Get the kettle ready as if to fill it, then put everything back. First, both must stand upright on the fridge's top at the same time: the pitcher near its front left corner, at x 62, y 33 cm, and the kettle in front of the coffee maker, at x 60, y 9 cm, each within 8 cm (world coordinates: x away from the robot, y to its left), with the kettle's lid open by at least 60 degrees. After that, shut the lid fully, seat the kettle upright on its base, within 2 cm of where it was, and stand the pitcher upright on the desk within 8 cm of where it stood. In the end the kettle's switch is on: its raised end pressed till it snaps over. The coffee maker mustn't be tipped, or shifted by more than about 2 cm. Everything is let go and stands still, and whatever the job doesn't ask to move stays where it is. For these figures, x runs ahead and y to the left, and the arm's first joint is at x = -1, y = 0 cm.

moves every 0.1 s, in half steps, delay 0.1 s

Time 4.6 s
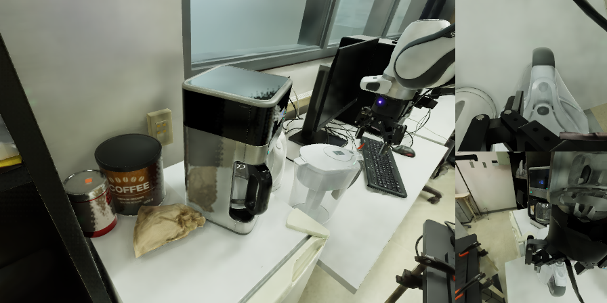C533 R615595409499600500532500405087e650465316

R527572528
R525580525
R515584517
R510586508
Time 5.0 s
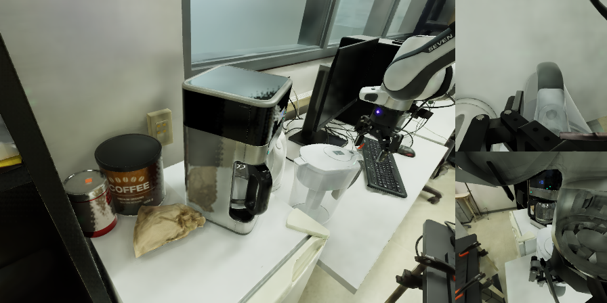C533 R619605413499600500531500405087e643469321

R506572491500504500500
R508556475499506502500
R507534451498520506500
R509516430496530509500
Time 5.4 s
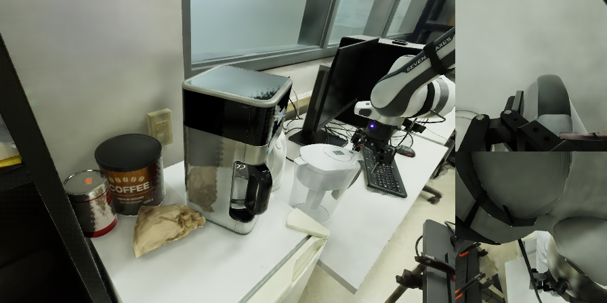C533 R620615412500600500529500404087e637472325

R506504416497542512500
R499494407499546514500
R492488417499536514500
R486486417498534516500
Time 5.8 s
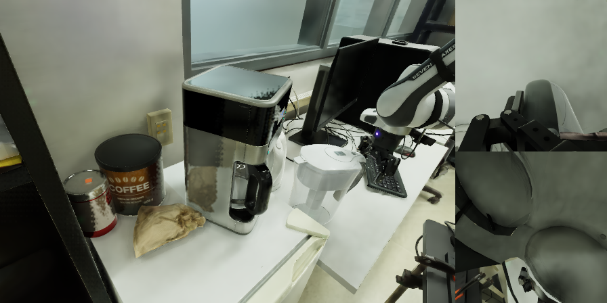C533 R622618404497600501509501400087e639470323

R486486423499532514500
R484488427497530514500
R485488436497524512500
R484488442497522512500
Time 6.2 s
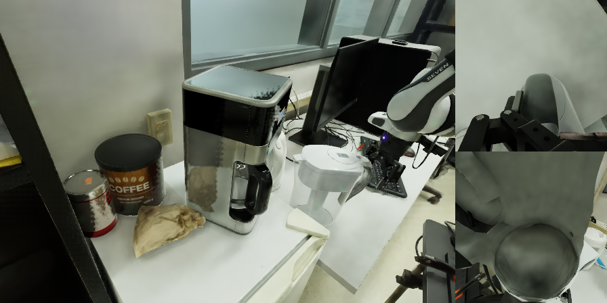C533 R621617398493600502496501400087e643468320

R484488448499520513500
R483490450499518513500
R483490450499516513500
R483490450499516513500
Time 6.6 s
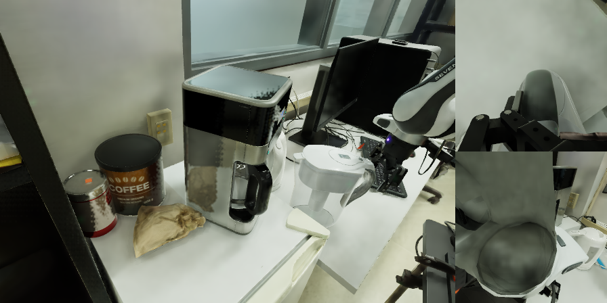C533 R620617394489599503487502401087e645467318

R483490452499516513500
R485490457498512510500
R486490464499508508500
R487490469499504508500
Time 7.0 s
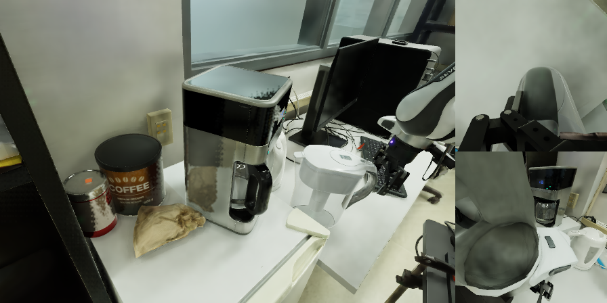C533 R620617391486599504481501402087e647466317

R488490471500504506500
R489492474
R489492474
R490492477
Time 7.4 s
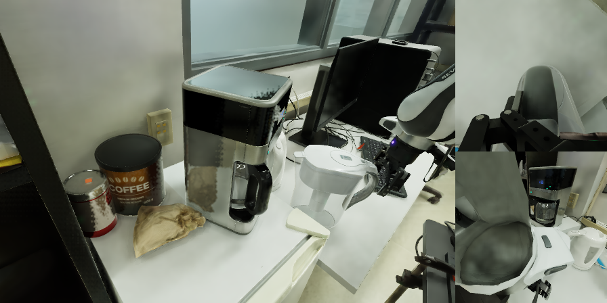C533 R619617390485599505479501402087e648466316

R493492484
R497494492
hold
R502498505
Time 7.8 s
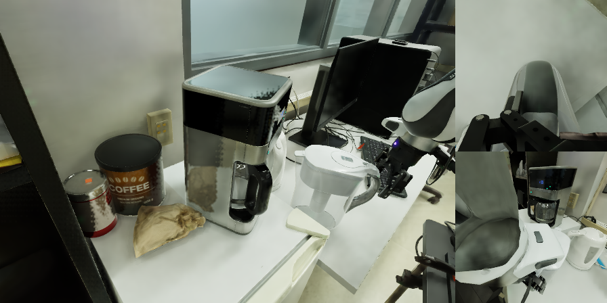C533 R618616387483598504479500402087e650465314

R504502506
R504502506
R504504506
R504504506
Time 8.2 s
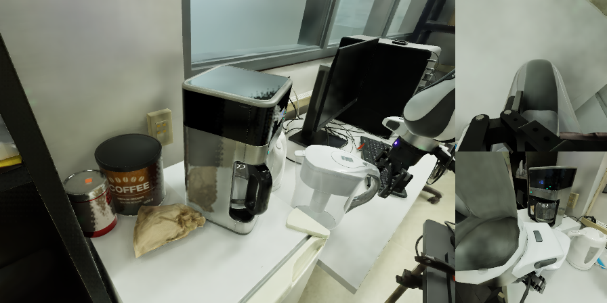C533 R618615387482598504479500402087e651465314

R504502506
R502502505
R502502505
R500502504
R500502504
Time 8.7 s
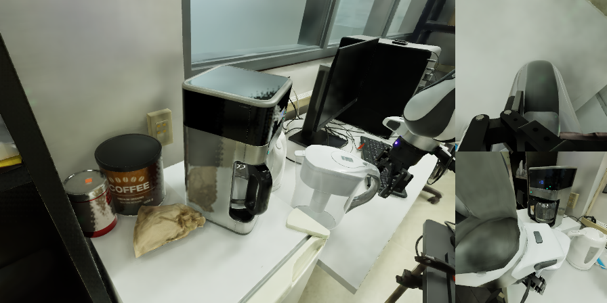C533 R618615387483598504479500402087e651465314

R500502504
R500502504
R500504504
R501504503
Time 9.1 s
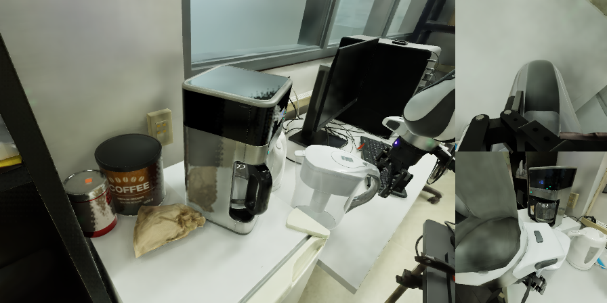C533 R618615388483598504479501402087e651465314

hold
hold
hold
hold
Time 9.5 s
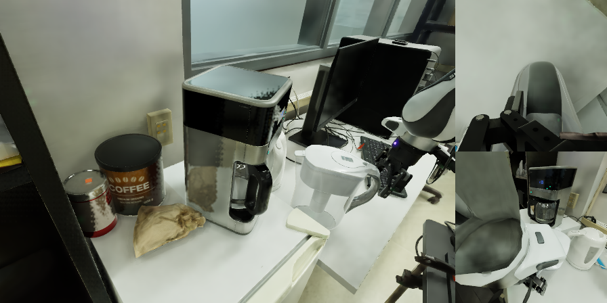C533 R618616388484599504479501402087e650465315

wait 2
R496496511496498509500
R493494523495498517500
R493494529499498530500
R492494531502496538500
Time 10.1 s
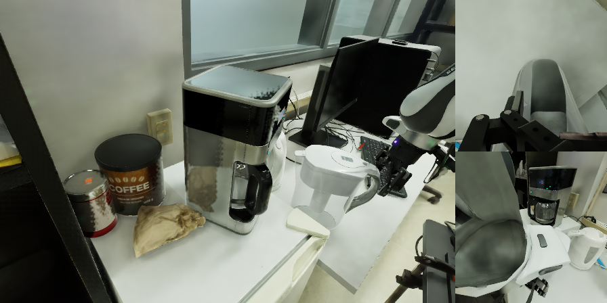C533 R618615390477597504477499403087e650465316

R490498524508496544500
R486498518512494546500
R478498517513494542500
R472498517514494536500
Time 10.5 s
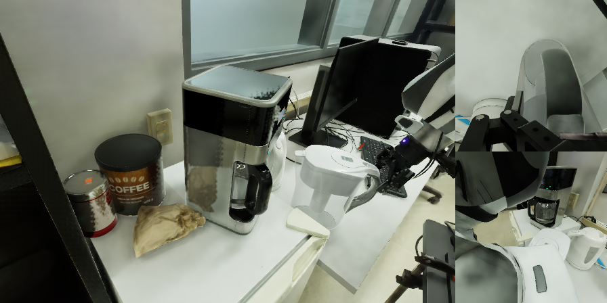C533 R617615393457590508477498403087e649466318

R468500515512494529500
R472500510509494521500
R473502509506494513500
R474502507505496509500
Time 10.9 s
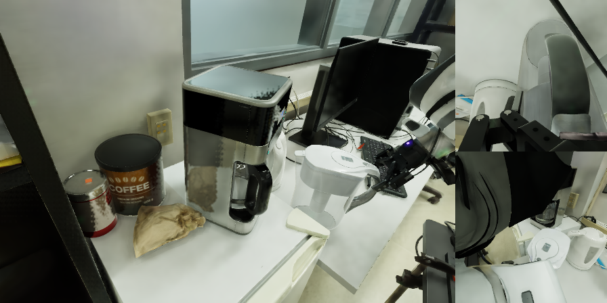C533 R614615395447584511477499403087e649467321

R473502509503496508500
R474502507504496506500
R481502505504496506500
R486500503504496506500
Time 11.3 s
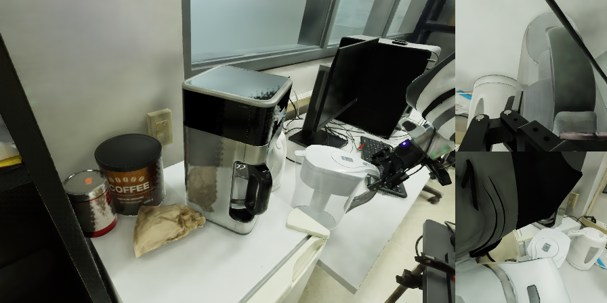C533 R612616395446583512477499403087e648468322

R488500502502496505500
R491498501503496503500
R491498501503496503500
R491498501503496503500
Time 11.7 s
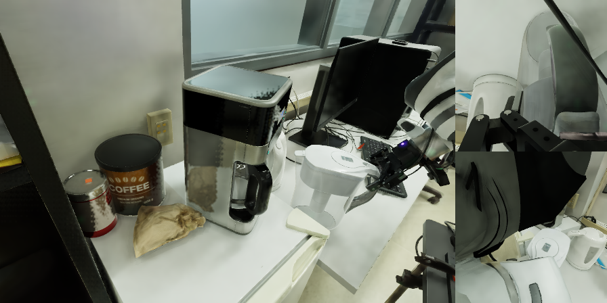C533 R611616396446583512478499403087e647468322

R493498501
R496498500
hold
hold
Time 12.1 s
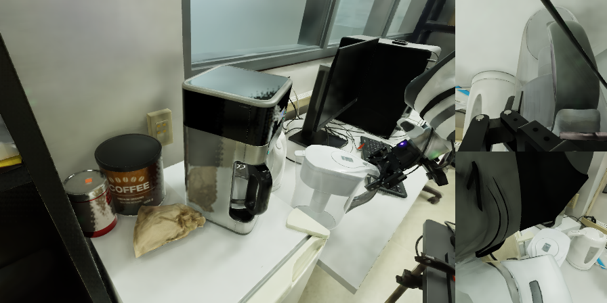C533 R610616396444582512479500402087e647468322

hold
hold
R502500501500500500460
R502500501500500500460
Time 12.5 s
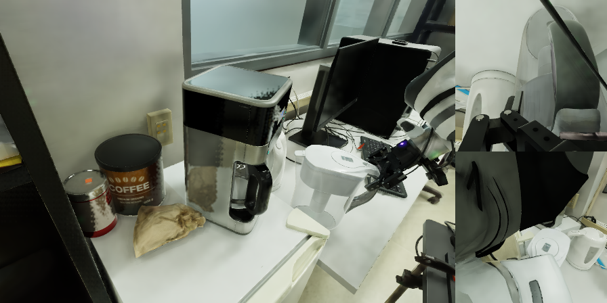C533 R610616396444582512479500402084e647468322

R500500500500500500460
R500500500500500500460
R500500500500500500460
R498500499500500500460
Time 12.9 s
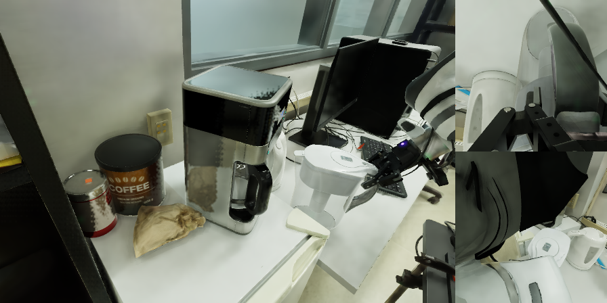C533 R611616396444582512479500402049e647468322

R494498498499500502460
R493498497499498502466
R493498497499500502466
R493498497499500502466
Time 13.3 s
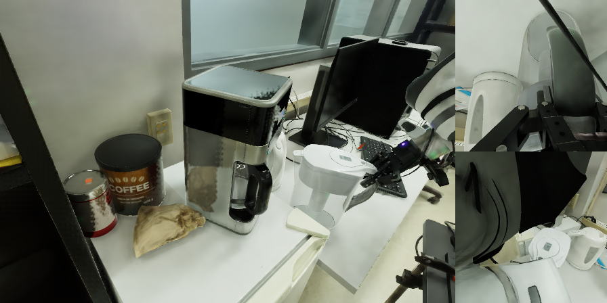C533 R611616396445582512479500402034e647468322

R493498497
R493498497
R493498497
R493498497
R494498498
R494498498
hold
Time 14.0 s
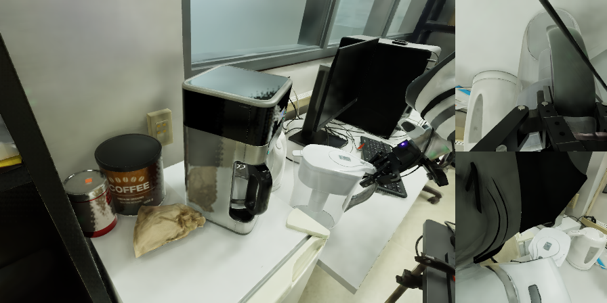C533 R610616396444582512479500402034e647468322

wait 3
R504498501
R504498501
R504488501
R504480501
R504464501
R504450501
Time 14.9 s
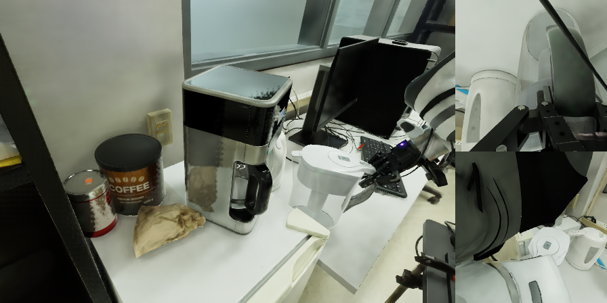C533 R610616395444582511479499402034e647468322

R504452501
R505454504
R505458504
R507462505506502502490
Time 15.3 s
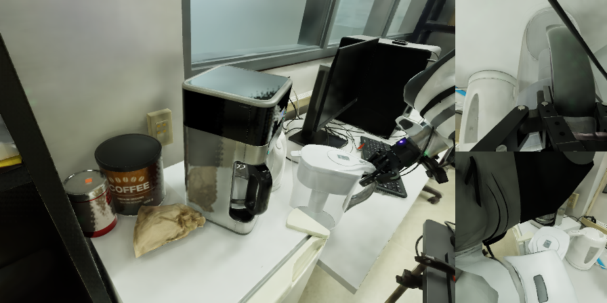C533 R609614395445583510480498402034e648467321

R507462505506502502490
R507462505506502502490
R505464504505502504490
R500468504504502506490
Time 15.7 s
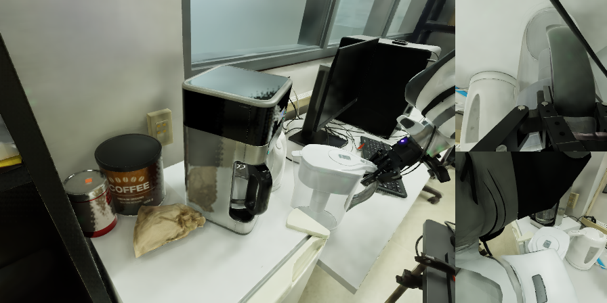C533 R610613395446583510480499402034e649467320

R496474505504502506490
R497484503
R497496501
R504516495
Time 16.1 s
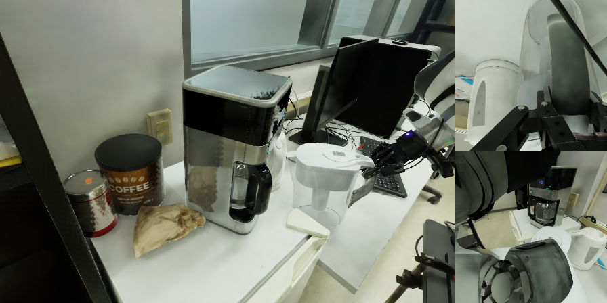C533 R609607397442581514479501402034e653465317

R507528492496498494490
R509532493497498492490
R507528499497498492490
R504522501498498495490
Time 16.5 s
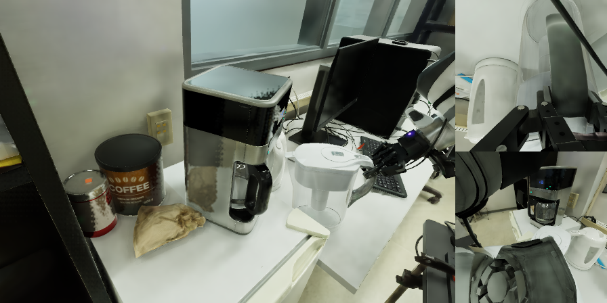C533 R610607395442580513478500402034e654465316

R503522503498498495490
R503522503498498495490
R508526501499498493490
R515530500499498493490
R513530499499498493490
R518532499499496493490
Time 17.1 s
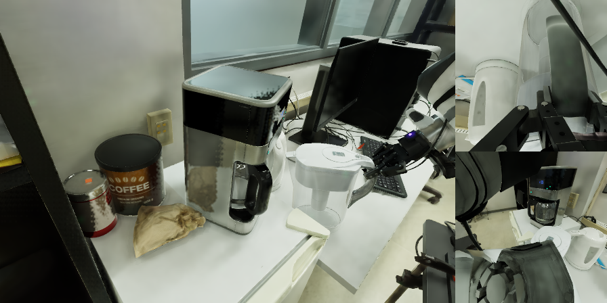C533 R611608395443581513477500403034e654465316

R520534497499496493490
R517532496499496493490
R519534497499496493490
R519534497500494494490
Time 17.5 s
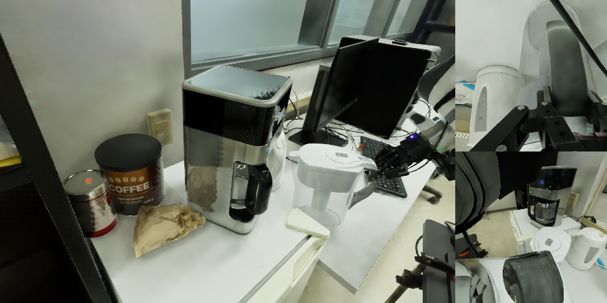C533 R613609395444582513477500403034e653465317

R514532497500494496490
R515530495500494496490
R512530496500496496490
R510528496
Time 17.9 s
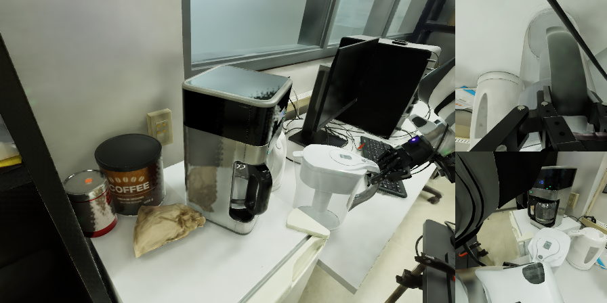C533 R616612395445583513477500403034e653466318

R510526496
R510526497
R508526497
R503522497
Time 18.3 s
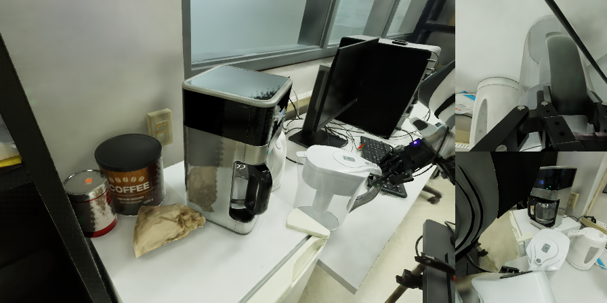C533 R618614394446584512477500403034e652466319

R500516500
R496514500
R496514500
R496514500
R496514500
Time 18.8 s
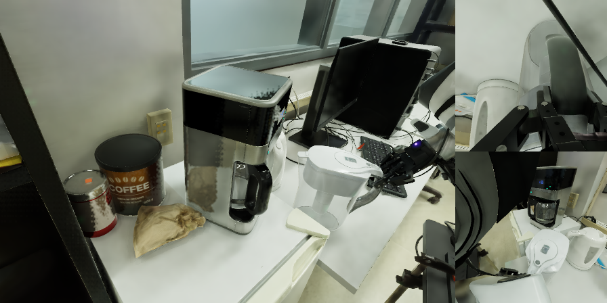C533 R619614394447584513477500403034e652466320

R496514500
R496514500
R496514500
R497514501500496500530
